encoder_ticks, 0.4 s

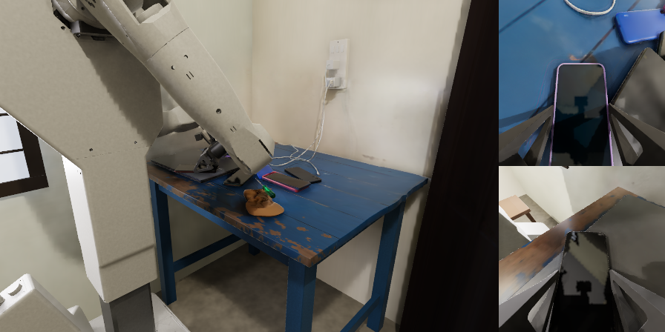R joints -33 -19 64 80 2 1 80, 388 147 33, -56 54 -64, 69 72 0, 77. L joints 12 15 -1 -82 -38 39 79, 605 242 28, 23 -49 -84, -75 -64 17, 82. Camera -229 -824 411, 64 70 -31, 74 -68 0
1669,1837,2774,2958,2068,2065,2956,77,2190,2222,2034,1113,1616,2496,2950,82

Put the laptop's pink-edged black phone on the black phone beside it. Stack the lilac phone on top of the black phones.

1676,1813,2752,3018,2064,2009,2948,36,2195,2230,2029,1097,1608,2517,2968,41
